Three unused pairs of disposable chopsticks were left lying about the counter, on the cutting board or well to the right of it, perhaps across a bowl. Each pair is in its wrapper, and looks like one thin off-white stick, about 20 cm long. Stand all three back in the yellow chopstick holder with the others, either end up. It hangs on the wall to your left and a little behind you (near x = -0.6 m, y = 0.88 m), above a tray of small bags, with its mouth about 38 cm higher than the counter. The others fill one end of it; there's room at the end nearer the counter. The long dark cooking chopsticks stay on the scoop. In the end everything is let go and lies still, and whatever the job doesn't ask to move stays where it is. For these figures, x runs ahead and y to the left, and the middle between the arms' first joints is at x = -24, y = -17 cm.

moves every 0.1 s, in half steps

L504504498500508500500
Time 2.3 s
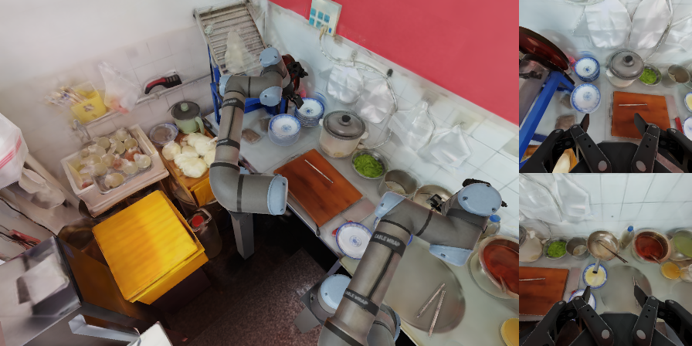C555 R654701345537589526560499420088 L539702489538589526563496422088

L508508496500514500500
L520522493500534503491
L530534487502550504491
L543552482502572504481
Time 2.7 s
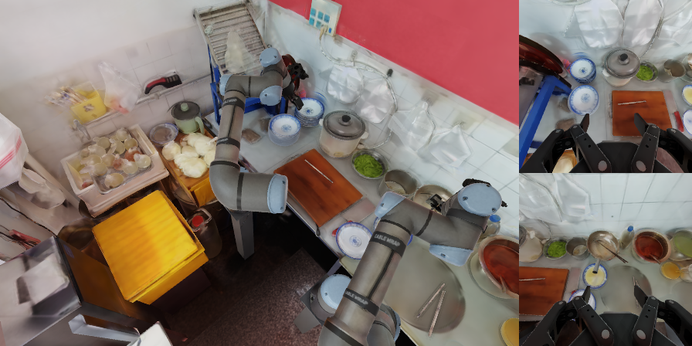C555 R654701345537589526560499420088 L541704488540589522554497416084

L554564478504588505481
L562576474502600507478
L566586472502608507479
L568596469502612507475
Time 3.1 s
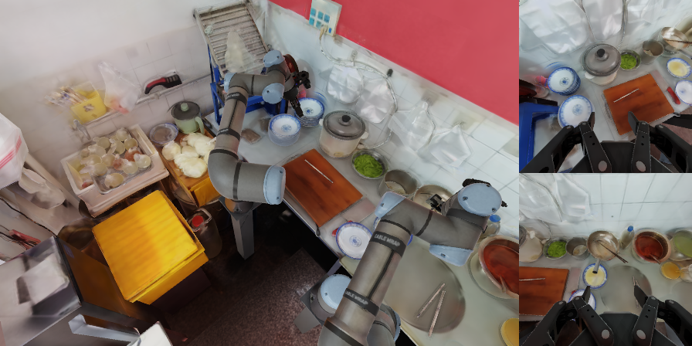C555 R654701345537589526560499420088 L548712485543590507517499401064

L570604467502614507477
L569618464502614507470
L570630463502614507472
L572654461502612507473
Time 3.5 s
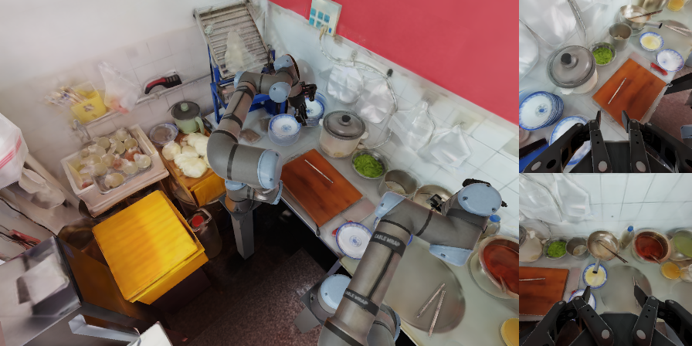C555 R654701345537589526560499420088 L556726481539591488470500405040

L573674460504612505475
L568696459504598505487
L564712458504586505490
L553724460502562504500
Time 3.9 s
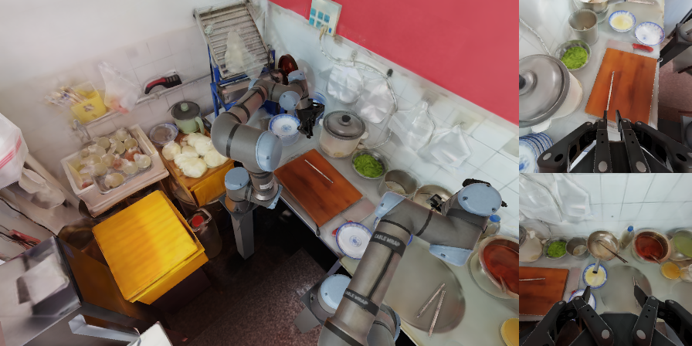C555 R654701345537589526560499420088 L564748477529592475433500425020

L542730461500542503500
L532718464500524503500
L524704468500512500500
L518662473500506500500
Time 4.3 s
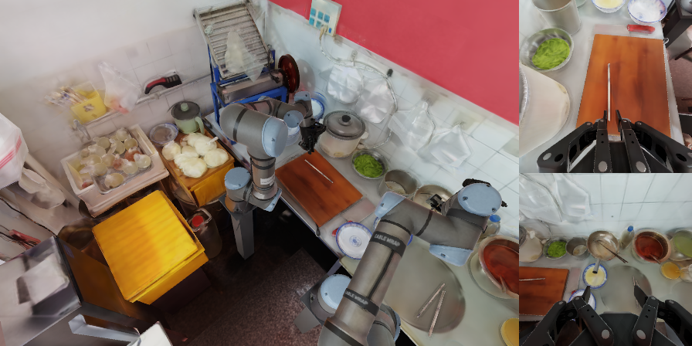C555 R654701345537589526560499420088 L569774473524593472424500435020

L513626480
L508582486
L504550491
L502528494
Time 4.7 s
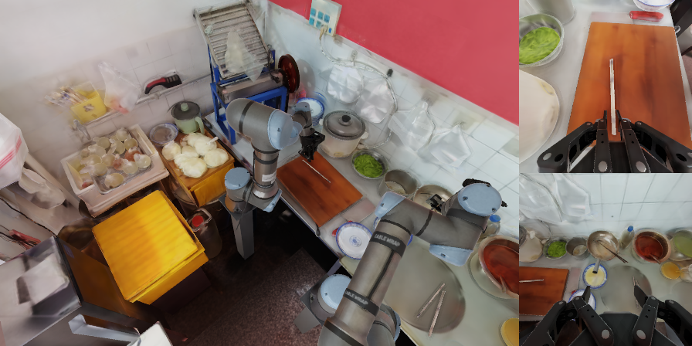C555 R654701345537589526560499420088 L570786471524593472424500436020

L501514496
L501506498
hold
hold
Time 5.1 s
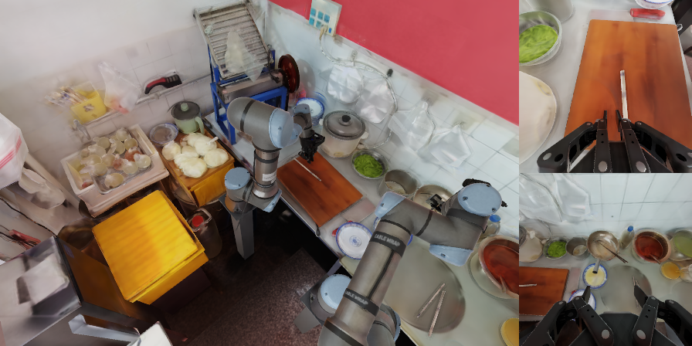C555 R654701345537589526560499420088 L570788471524593471424500436020

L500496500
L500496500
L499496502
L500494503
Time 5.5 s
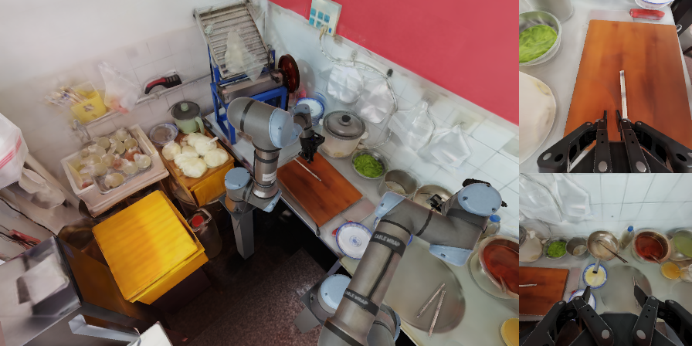C555 R654701345537589526560499420088 L570788471524593471424500436020

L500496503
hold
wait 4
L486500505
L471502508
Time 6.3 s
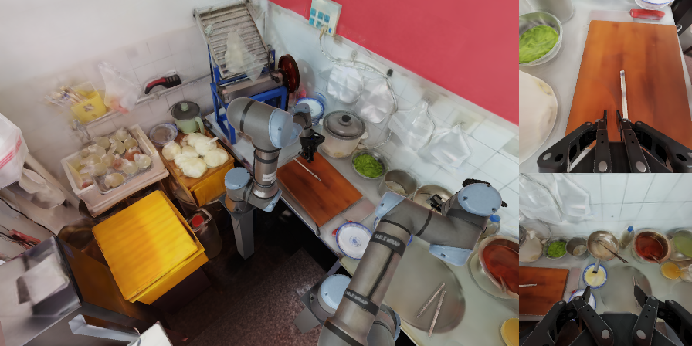C555 R654701345537589526560499420088 L570787471524593472424500436020

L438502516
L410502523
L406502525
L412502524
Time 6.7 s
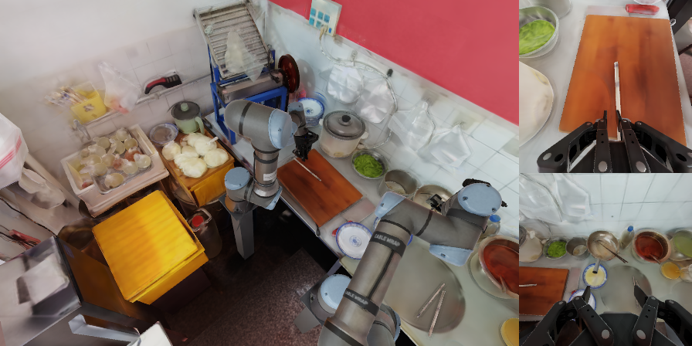C555 R654701345537589526560499420088 L561787474524593472424500436020

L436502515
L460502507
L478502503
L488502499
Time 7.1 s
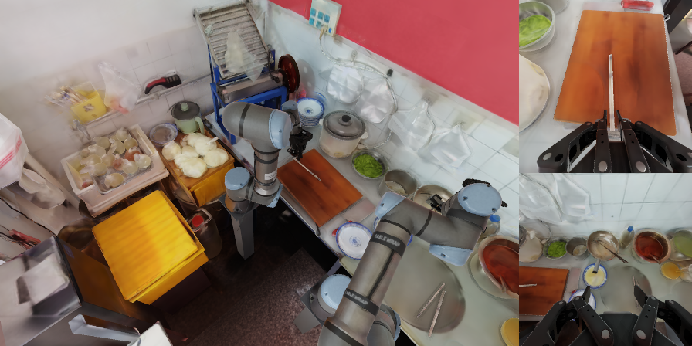C555 R654701345537589526560499420088 L555787476524593472424500436020

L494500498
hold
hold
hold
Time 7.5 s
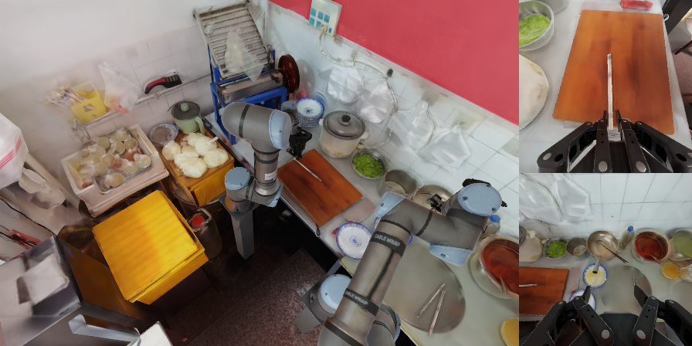C555 R654701345537589526560499420088 L554787476524593471424500436020

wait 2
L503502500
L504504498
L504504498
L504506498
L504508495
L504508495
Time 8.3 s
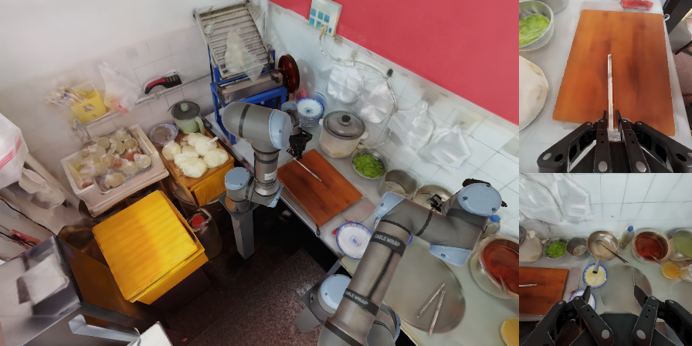C555 R654701345537589526560499420088 L555788475524593472424500436020

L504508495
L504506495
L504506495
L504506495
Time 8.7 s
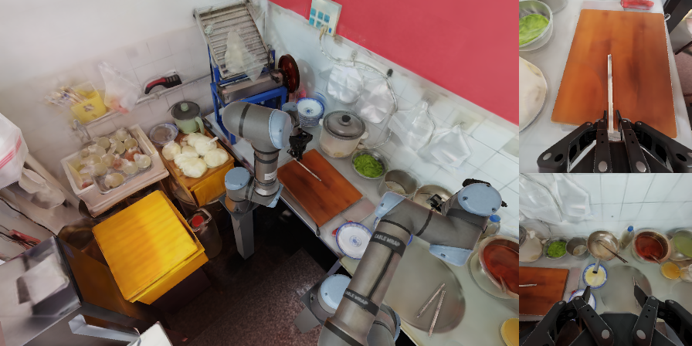C555 R654701345537589526560499420088 L555789475524593472424500436020

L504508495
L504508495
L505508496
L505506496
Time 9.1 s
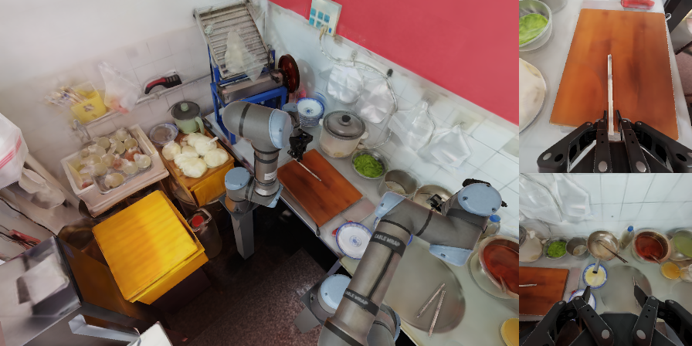C555 R654701345537589526560499420088 L556789474524593472424500436020

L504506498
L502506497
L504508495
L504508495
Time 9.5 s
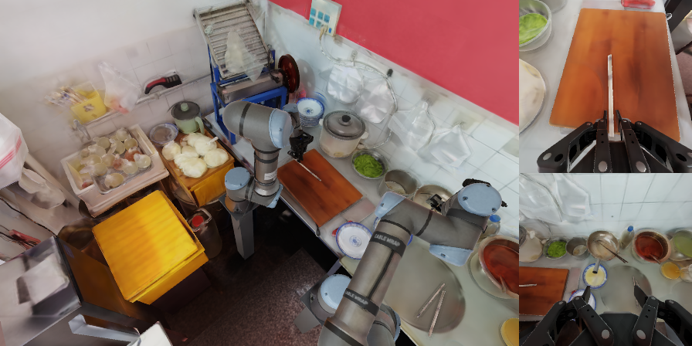C555 R654701345537589526560499420088 L556790474524593472424500436020

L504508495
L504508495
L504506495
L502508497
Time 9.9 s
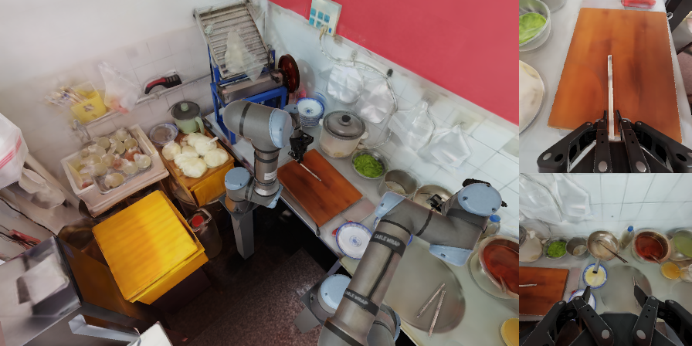C555 R654701345537589526560499420088 L557791473524593472424500436020

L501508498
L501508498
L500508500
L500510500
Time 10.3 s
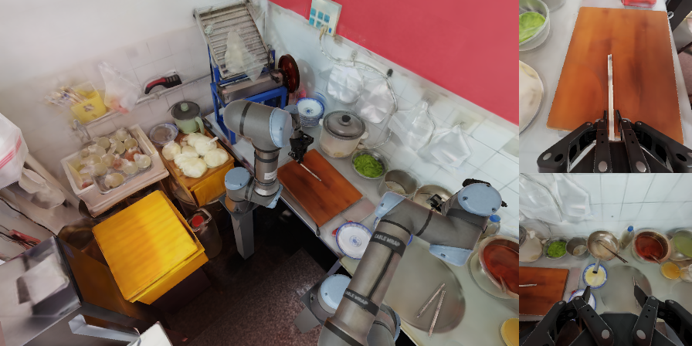C555 R654701345537589526560499420088 L557791473524593472424500436020

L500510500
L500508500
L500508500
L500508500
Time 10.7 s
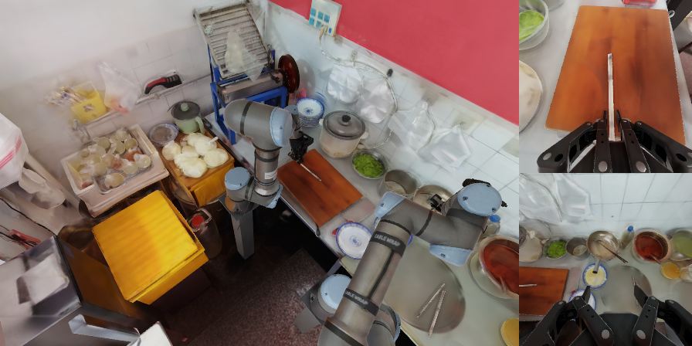C555 R654701345537589526560499420088 L557792473524593472424500436020

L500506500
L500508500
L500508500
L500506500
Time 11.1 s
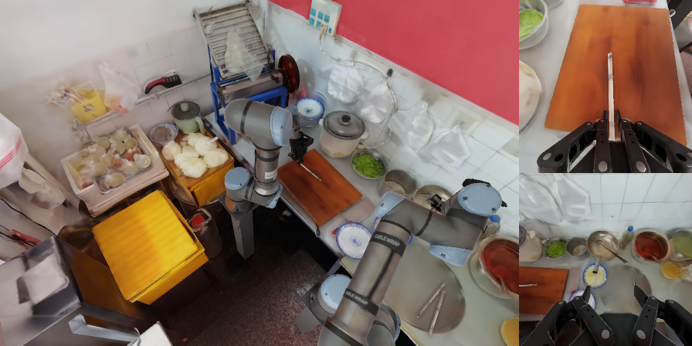C555 R654701345537589526560499420088 L557793473524593472424500436020

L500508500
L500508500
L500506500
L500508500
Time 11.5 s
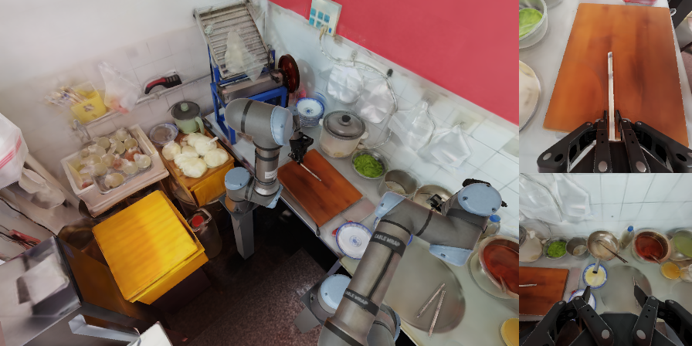C555 R654701345537589526560499420088 L557794473524593472424500436020

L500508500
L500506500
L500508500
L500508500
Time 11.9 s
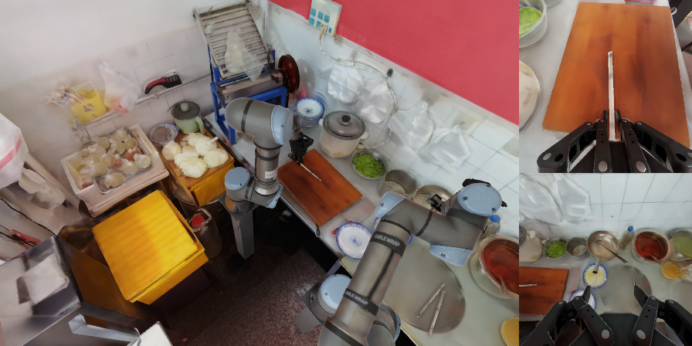C555 R654701345537589526560499420088 L557794473524593472424500436021

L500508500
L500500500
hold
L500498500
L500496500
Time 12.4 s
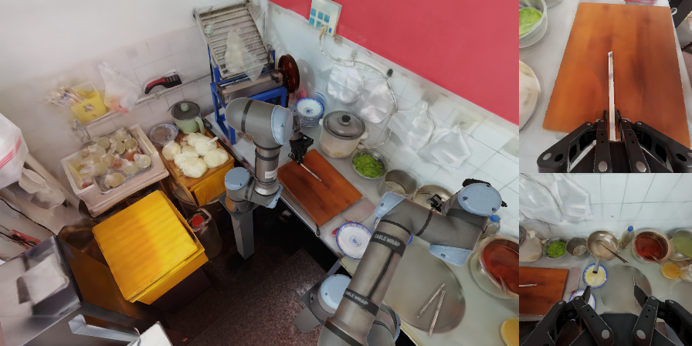C555 R654701345537589526560499420088 L557794473524593472424500436021

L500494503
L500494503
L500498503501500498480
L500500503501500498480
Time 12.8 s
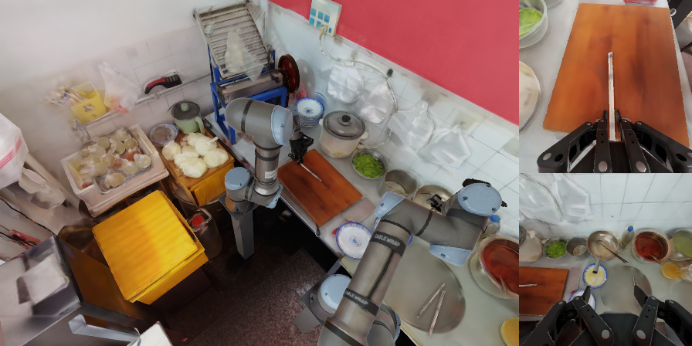C555 R654701345537589526560499420088 L557794473524593471424500436021

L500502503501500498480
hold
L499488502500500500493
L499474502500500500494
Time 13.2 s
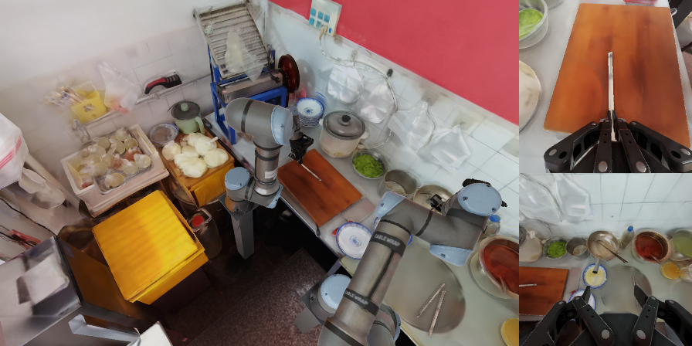C555 R654701345537589526560499420088 L557794473524593472424500436006

L499456502500500500494
L499440504500500500494
L500450503
L500464503
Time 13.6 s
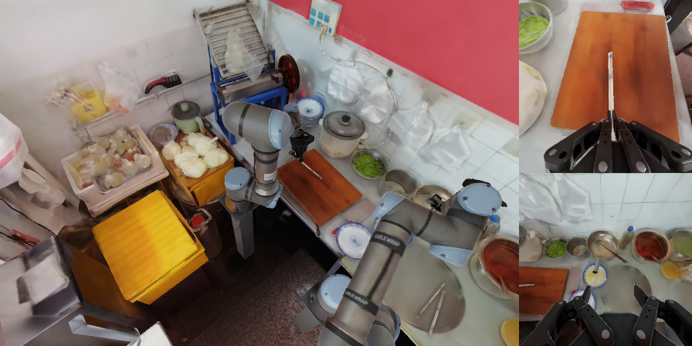C555 R654701345537589526560499420088 L557788473524593471424500436006

L499478502
L499488502
L499494502
L500496503
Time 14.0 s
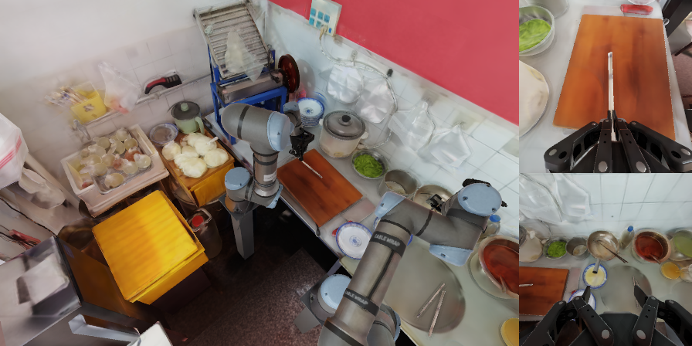C555 R654701345537589526560499420088 L557786473524593471424500436006

L500498503
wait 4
L495486504
L492472507502500501494
L481434516505500504494
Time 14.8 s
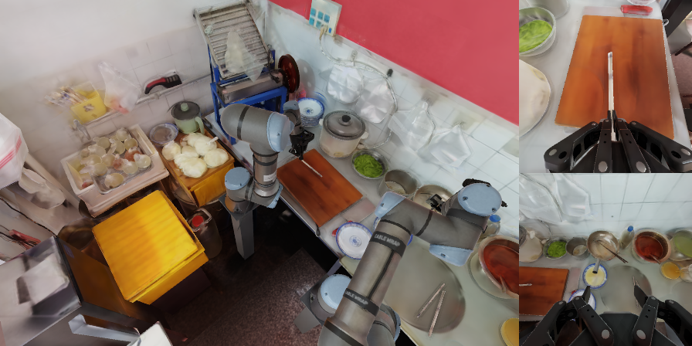C555 R654701345537589526560499420088 L557785474524593472424500436006

L470400523506500505494
L458356533510500507494
L448324539510500510494
L439300544510500510494
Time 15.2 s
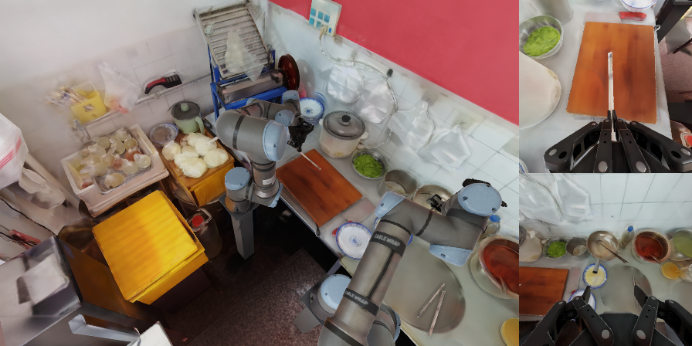C555 R654701345537589526560499420088 L553770478522594475424501436006

L435286546512500511494
L425280546513500512494
L418278546515500514494
L405282546516500515494
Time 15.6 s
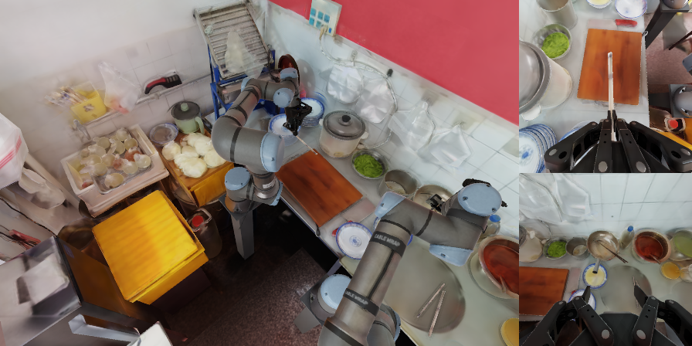C555 R654701345537589526560499420088 L544744484517597480423500436006

L397286548518502516494
L382294547521502518494
L372300547523502520494
L358310546526500522494
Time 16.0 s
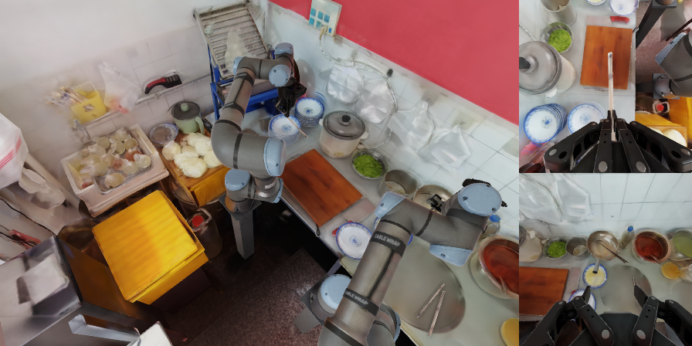C555 R654701345537589526560499420088 L531719490510599488423500436006

L346318545528500523494
L332332544529500524494
L320342543532500527494
L309354541534500528494
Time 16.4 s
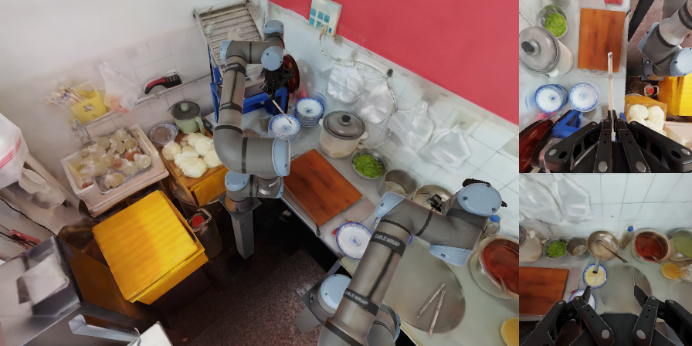C555 R654701345537589526560499420088 L511698496500600501423501436006

L300364540534500531494
L294376535534500531494
L288384533536500532494
L282394527536502532494
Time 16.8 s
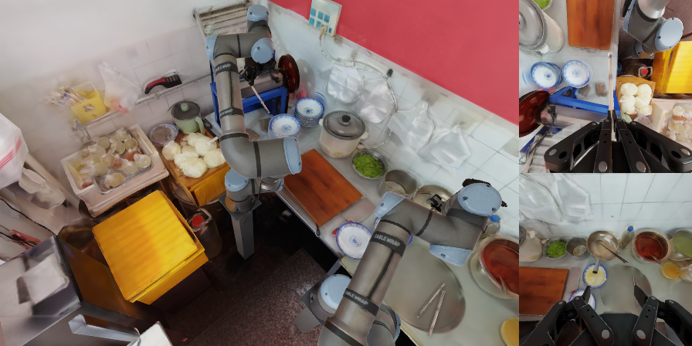C555 R654701345537589526560499420088 L487683501488598516423501436006

L278400523536502532494
L274408518534502531494
L270414513534500531494
L267424507533500530494
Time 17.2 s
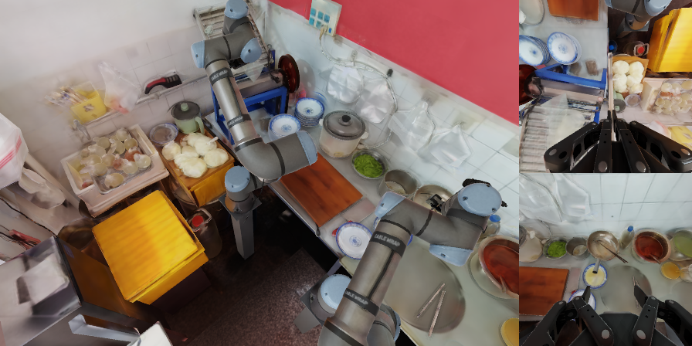C555 R654701345537589526560499420088 L460671504476592530422501437006

L266432502533500530494
L262440497533500530494
L260446493533500530494
L260454487533500530494
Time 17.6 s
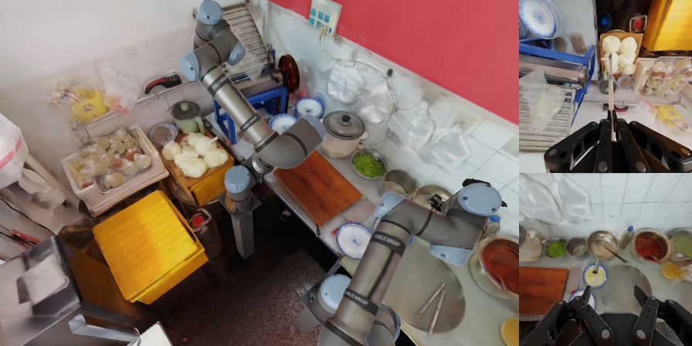C555 R654701345537589526560499420088 L432664504466584543422500437006

L259458484532500527494
L258466479532502527494
L258472476531502526494
L256482472529502524494
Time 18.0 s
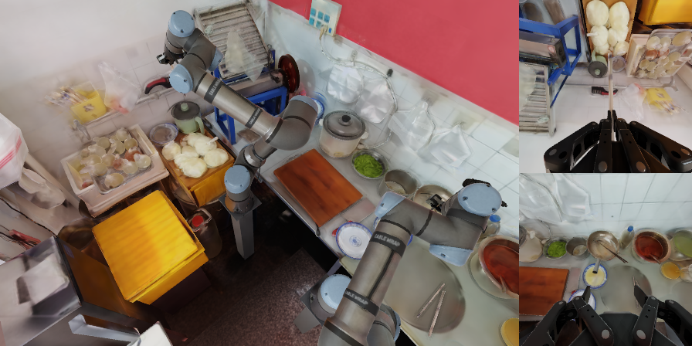C555 R654701345537589526560499420088 L403659503457573554422500437006

L255486466529500524494
L256494462529500524495
L257498460528500523494
L258504459528500523495
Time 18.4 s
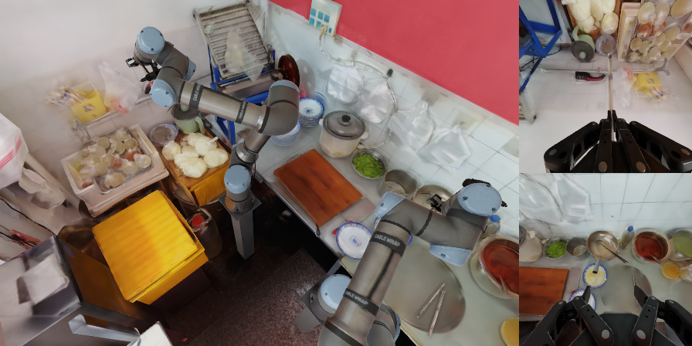C555 R654701345537589526560499420088 L374658499450561562422500437006

L260506457526500522495
L260508457526500522495
L262508457527502520495
L278506459526502519495
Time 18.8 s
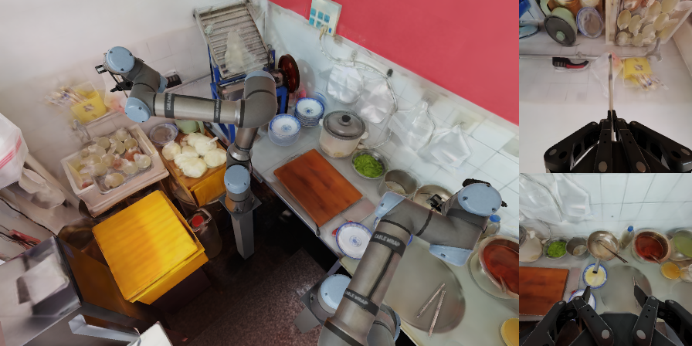C555 R654701345537589526560499420088 L345658494445549568422500437006

L295506463524502518495
L336508469519500514495
L372506477516500512495
L416506485510500507495
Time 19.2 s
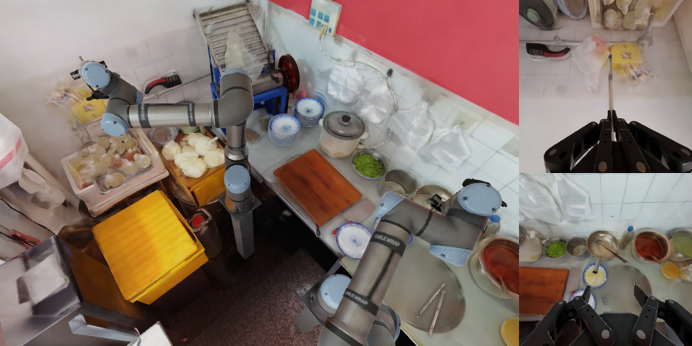C555 R654701345537589526560499420088 L325659490443540572422500438006

L449504492506500505495
L474504495
L487504498
L493502500
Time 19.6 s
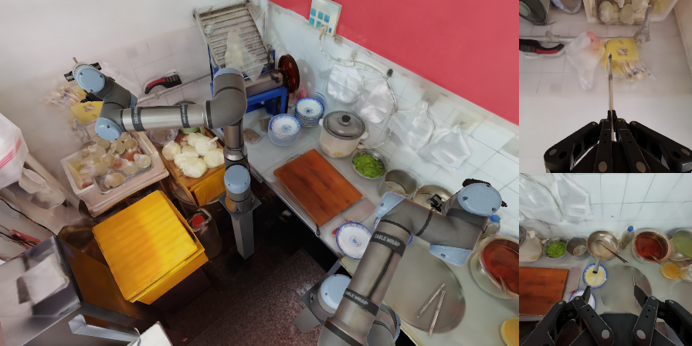C555 R654701345537589526560499420088 L319659489442537573422499438006

L497502500
hold
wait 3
L492500511
L483500522497500500495
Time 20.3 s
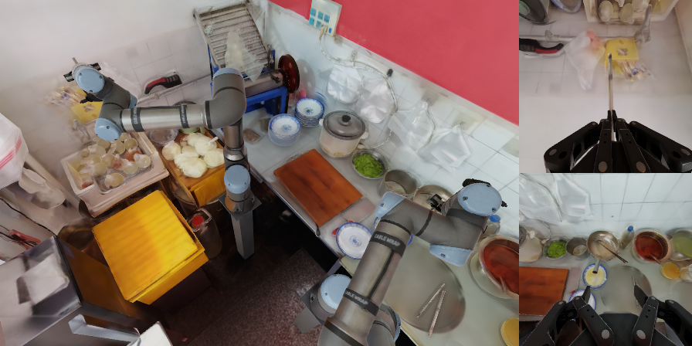C555 R654701345537589526560499420088 L319659490442537573422500438006

L459500554496500499495
L439500582493500500495
L418500613490500500495
L400500637487500500495
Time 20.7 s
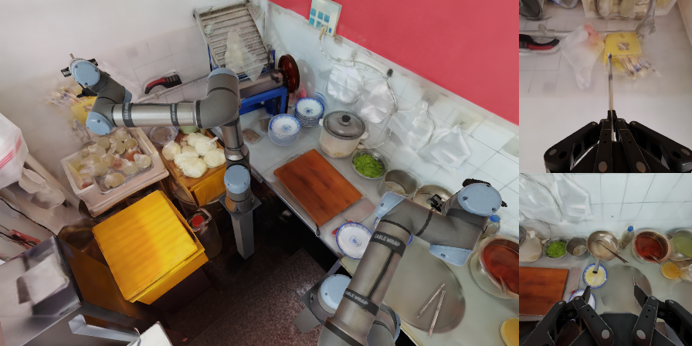C555 R654701345537589526560499420088 L312659498442539572422498438006

L402502634489500502495
L408506626490500500495
L430528597493500500495
L449546572
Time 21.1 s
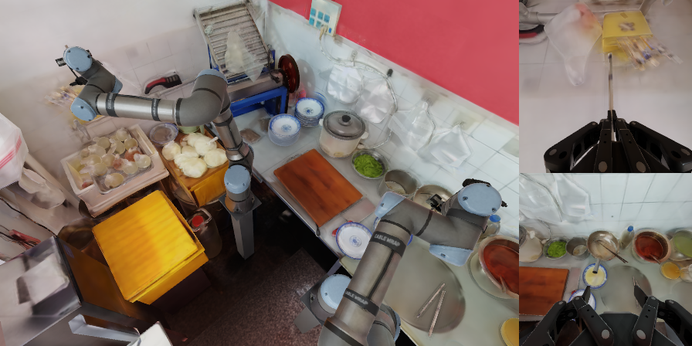C555 R654701345537589526560499420088 L301660513442542570422496438006

L468572543
L482588521
L491604506
L496616499
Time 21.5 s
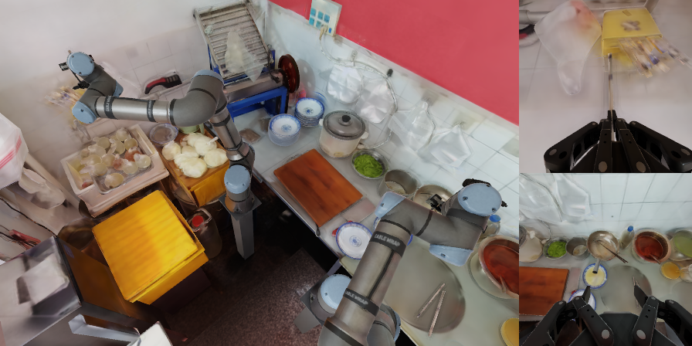C555 R654701345537589526560499420088 L298670516442542570422495438006

L499620494
L500622493
L500608493
L502594494
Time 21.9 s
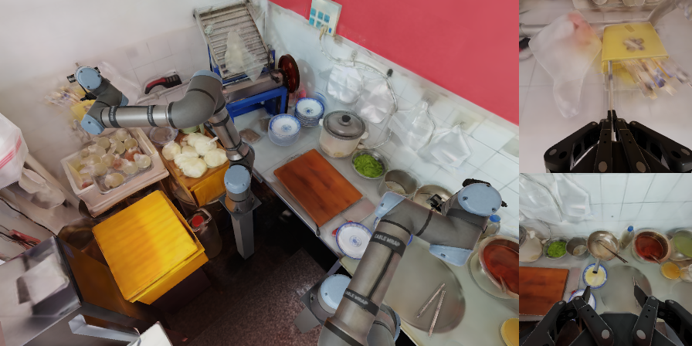C555 R654701345537589526560499420088 L298684516442542570422495438006

L502576494
L501564496
L501544496499500502515
L500530497499500502515
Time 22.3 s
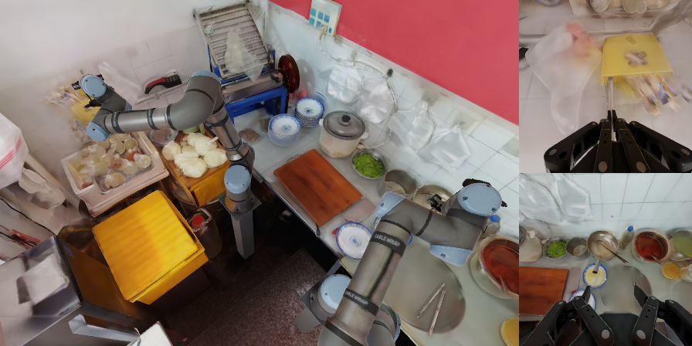C555 R654701345537589526560499420088 L298691515442542570422495438006

L500518497499500502515
L500510497500500500515
L500506497498500499506
L500504500
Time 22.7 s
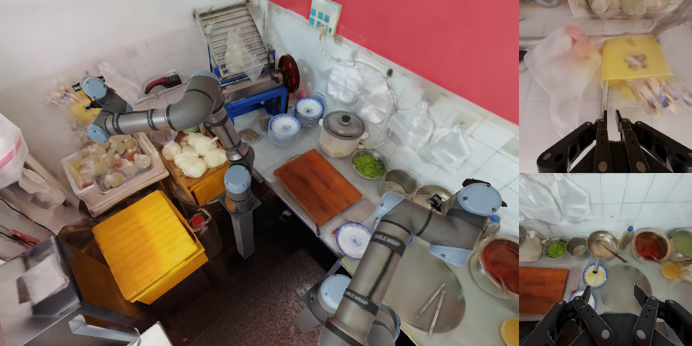C555 R654701345537589526560499420088 L298693515442542570422495438021

L500504500
hold
hold
R501506488 L510490490
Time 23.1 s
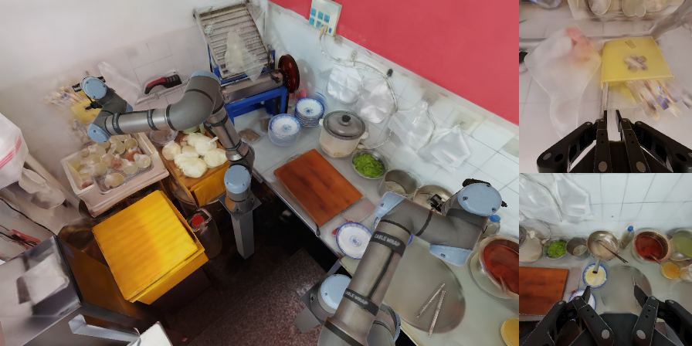C555 R654701345537589526560499420088 L298694515442543569422495438021

R501514476 L517482480
R503532442499500502488 L540460453
R503548412498500503488 L564438428
R506568375496500505474 L594416401
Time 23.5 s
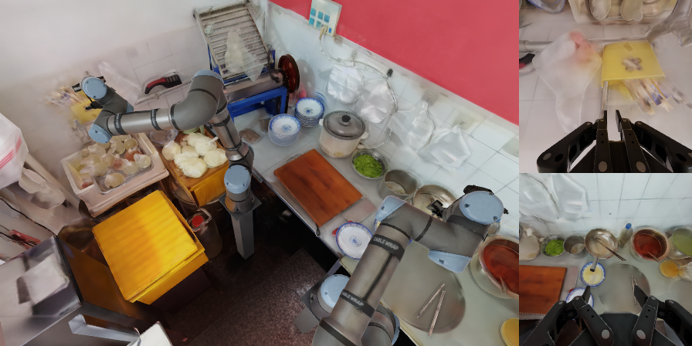C555 R654705339536589526560498420082 L302690510442543569422495438021

R507584345495500506474 L617398380
R507598325497500508471 L628394379
R506608312497500508472 L630396383
R507622315497498508468 L610414407
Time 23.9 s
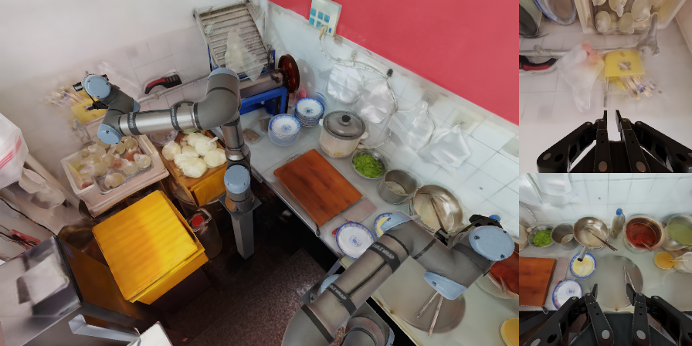C555 R656716319534591524560499420055 L316678496442543569422495438021

R509634319497498508470 L588432429
R511654336498498506472 L559454454
R514670351498500506474 L538472473
R517688378496500505488 L521484486
